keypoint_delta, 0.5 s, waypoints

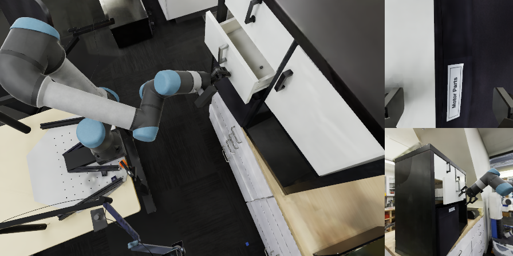R 109 849 493, 69 62 37, -54 78 -30, 73. Camera 1231, -1 94 33, 100 1 0

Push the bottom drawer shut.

R524505516506492501494509495
